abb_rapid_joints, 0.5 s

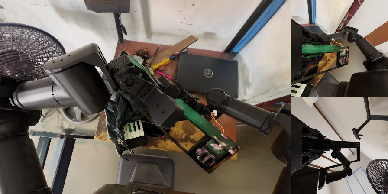R joints 100 -139 -69 -87 -153 76 83, 348 -42 306, 0 65 76, -70 55 -47, 37. L joints -85 41 -63 -128 38 31 -58, 311 -86 309, -15 -75 -65, -69 55 -48, 37. Camera 212 34 717, 31 3 -95, 10 -100 0
T_ROB_R: MoveAbsJ [100.4,-139.1,-69.4,-87.2,-152.7,75.7,83.1], vmax, fine, tool0;
T_ROB_R: g_MoveTo 37.0;
T_ROB_L: MoveAbsJ [-85.4,41.4,-62.7,-127.9,37.5,31.4,-58.2], vmax, fine, tool0;
T_ROB_L: g_MoveTo 36.8;

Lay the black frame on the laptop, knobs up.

T_ROB_R: MoveAbsJ [93.6,-133.2,-70.3,-82.2,-139.3,74.8,80.5], vmax, fine, tool0;
T_ROB_R: g_MoveTo 0.0;
T_ROB_L: MoveAbsJ [-75.2,44.1,-66.2,-131.5,16.9,13.6,-45.2], vmax, fine, tool0;
T_ROB_L: g_MoveTo 0.0;
